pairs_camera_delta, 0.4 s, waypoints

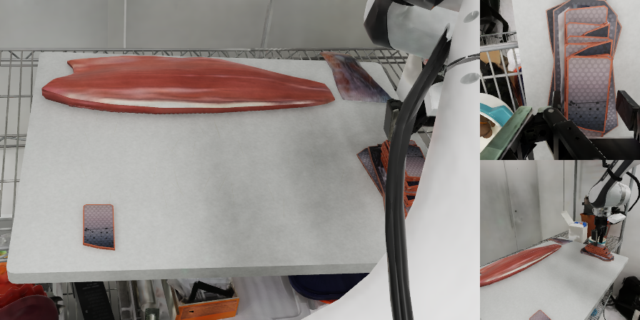R 283 -11 1063, -13 75 65, -99 -3 -15, 59. Camera 744, 13 -75 -64

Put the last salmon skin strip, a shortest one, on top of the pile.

position x=-39 y=-12 z=-30 rotation rx=-0.3 ry=+0.0 rz=-0.4 grip=+2
